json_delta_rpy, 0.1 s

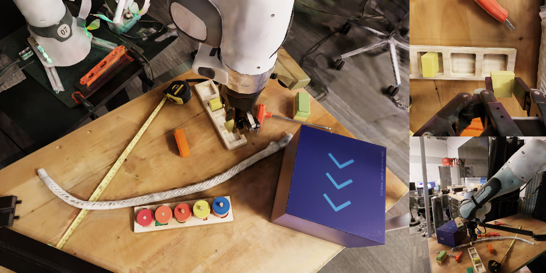R 617 79 80, -1 0 -100, 92 -40 -1, 26. Camera 765 -190 602, -30 34 -89, 75 66 0

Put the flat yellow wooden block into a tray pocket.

{"arm": {"position": {"x": -0.2, "y": 0.2, "z": -4.2}, "rotation": {"roll": 0.0, "pitch": 0.2, "yaw": -0.3}, "grip": 0.00}}
